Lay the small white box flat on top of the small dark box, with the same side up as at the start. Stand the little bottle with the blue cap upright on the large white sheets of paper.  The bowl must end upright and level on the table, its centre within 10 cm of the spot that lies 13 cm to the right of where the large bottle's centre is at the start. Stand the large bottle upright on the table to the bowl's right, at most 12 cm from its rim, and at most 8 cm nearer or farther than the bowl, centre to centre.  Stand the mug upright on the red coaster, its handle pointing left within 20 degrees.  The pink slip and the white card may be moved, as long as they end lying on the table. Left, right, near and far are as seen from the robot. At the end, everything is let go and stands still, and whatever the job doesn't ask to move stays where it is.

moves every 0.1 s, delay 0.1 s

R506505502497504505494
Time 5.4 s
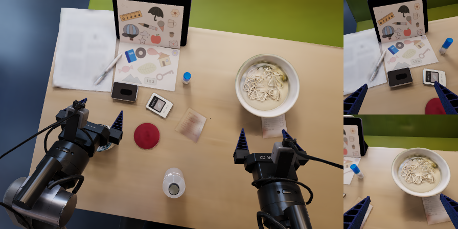C586 R562665249502557582600499499104e556664144 L456673264527560575594499467103e426665162

R513511504494508510494
R520517507490512516486e520492522
R525521508488515520489e528489526
R530521508487516520483
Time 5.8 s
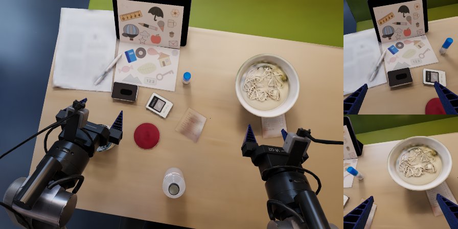C586 R568671250501566575597516485091e559662150 L456673264527560575594499467103e426665162

R528522508486516521488
R529522509486516522483e525482527
R528522509487516522488e530479522
R530523508486516521483
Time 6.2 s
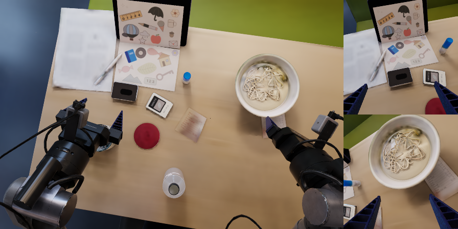C586 R579680254494579561582539458070e568655162 L456673264527560575594499467103e426665162

R528523509486516522488
R525521508487516521485
R522519507488514519490e523471521
R516514506492510514490e520474515
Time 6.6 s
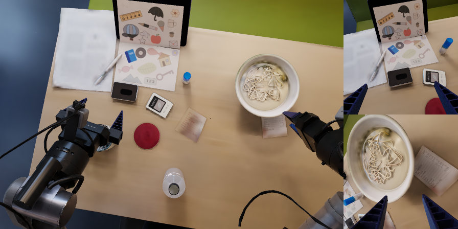C586 R590689258481586547556549433050e576646173 L456673264527560575594499467103e426665162

R513511502494507509495
R504506501497504505500
R502500501
hold
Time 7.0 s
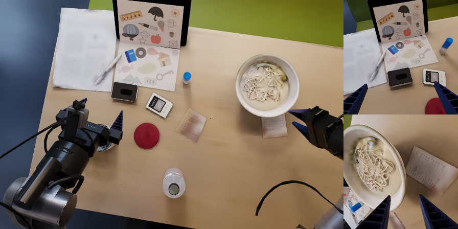C586 R594693258475587543544550425044e581639177 L456673264527560575594499467103e426665162

hold
R497511506500500500495
R494523512500500500495
R490528511499500501493
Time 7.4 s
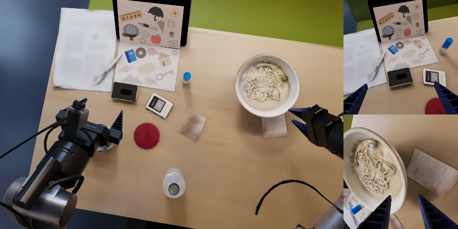C586 R594696260476587544544550425041e580638178 L456673264527560575594499467103e426665162

R491526510499500501495
R494519508
R495512505
R497506502500499500465
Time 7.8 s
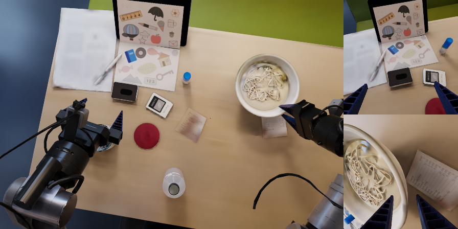C586 R592705264475587543543550425035e578636181 L456673264527560575594499467103e426665162

R498502501500499500465
R499501500500500500480
R500501500500500500494
R500501500500500500493
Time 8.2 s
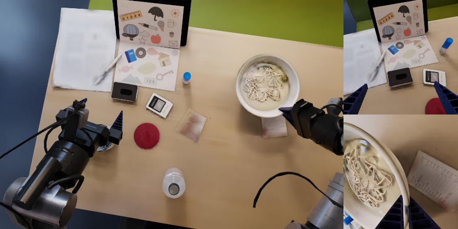C586 R591705265475587543544550425008e578635182 L456673264527560575594499467103e426665162

R500501500500500500493
R500494499
R500488499
R500482502
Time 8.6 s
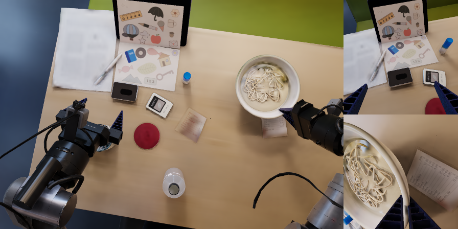C586 R591705264475587542543549424008e578636182 L456673264527560575594499467103e426665162

R500478505
R500484504
R501491504
R501496503
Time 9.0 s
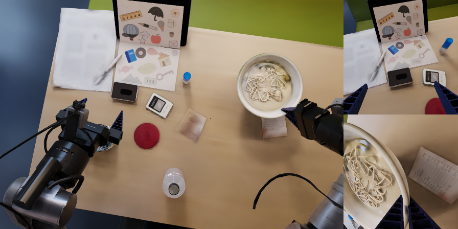C586 R591700264475587542544549425008e578636181 L456673264527560575594499467103e426665162

R501496502
R501496503
R501495503
R500496503
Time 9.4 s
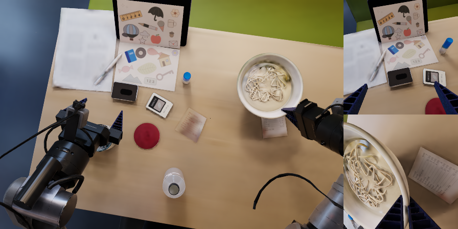C586 R591700264475587542544549425008e579636181 L456673264527560575594499467103e426665162

R500497502
hold
hold
hold
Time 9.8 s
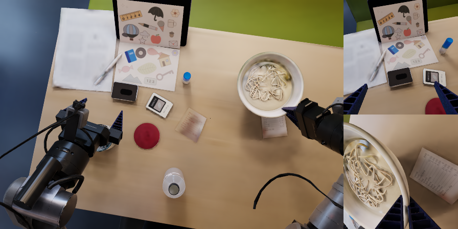C586 R591699264475587543544550425008e579637181 L456673264527560575594499467103e426665162

hold
R497500490500497500493
R493500481500494500493
R488502468499490500493
R484501460500487500493
R484502454500486500493
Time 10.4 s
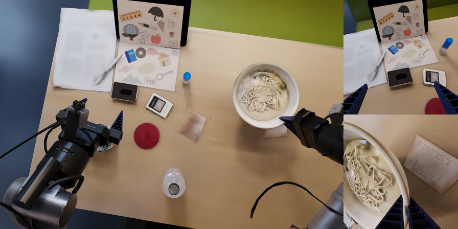C586 R588698255470587540552550430008e579642175 L456673264527560575594499467103e426665162

R483502452500485500493
R483501451500485500493e509515461
R482501451500485500493e512511458
R485504448499485498493
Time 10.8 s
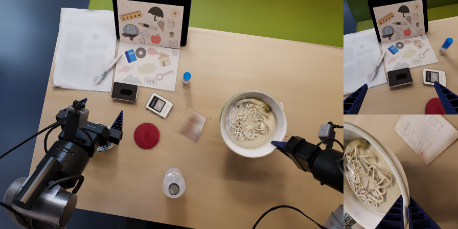C586 R581698236462586533565551444008e580650161 L456673264527560575594499467103e426665162

R483504449499485499493
R482502450499485500493
R482501450499485500493e511499459
R485505454499486499493e511496461
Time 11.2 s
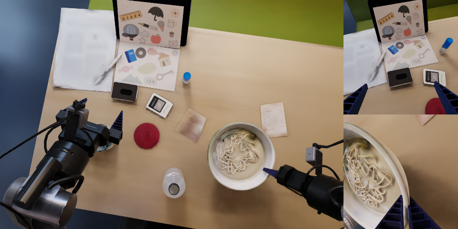C586 R574698215456586524576550459008e582653146 L456673264527560575594499467103e426665162

R487508459499488500493
R491514475499493500493
R496519488e506495485
R498517497e510491489
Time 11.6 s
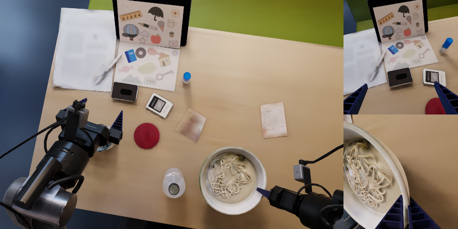C586 R570701203454587517582549470008e585652135 L456673264527560575594499467103e426665162

R500514495
R499508497
R499504498e511491495
R499503498500500501528e515487494
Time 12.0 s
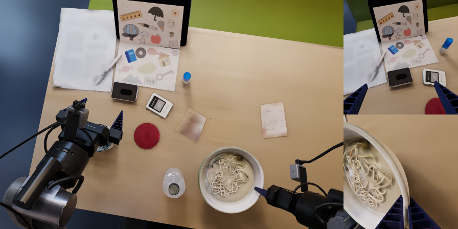C586 R569705202454587517582550470008e588649132 L456673264527560575594499467103e426665162

R500503496499499500528
R500505495498500500521
R500504497
R500502498
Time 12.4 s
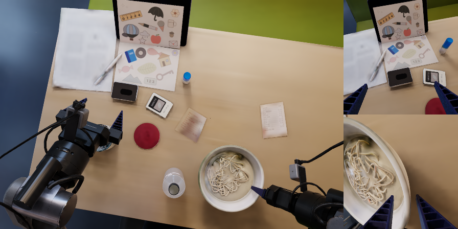C586 R569705202453587517582550471035e591647131 L456673264527560575594499467103e426665162

R500501499
hold
hold
hold
hold
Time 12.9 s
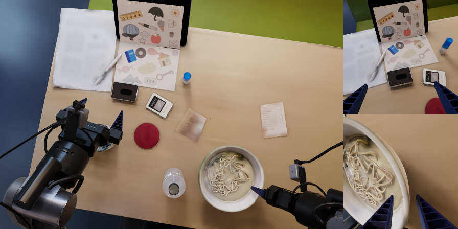C586 R569705202453587517581550470035e591646131 L456673264527560575594499467103e426665162

R505488498
R510476496
R508463495505494498505e521477491
R502455495509489498505e524471487
R485465497514482497513
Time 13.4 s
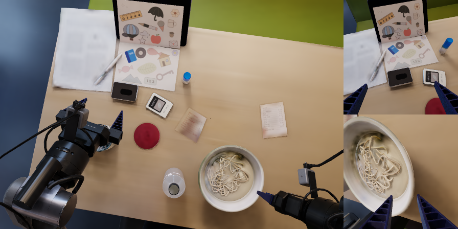C586 R571694200452586518583551477038e596641129 L456673264527560575594499467103e426665162

R471478500518476497511
R461486500519474498517e500497490
R459490502520475498512e500497492
R458493500519474498516
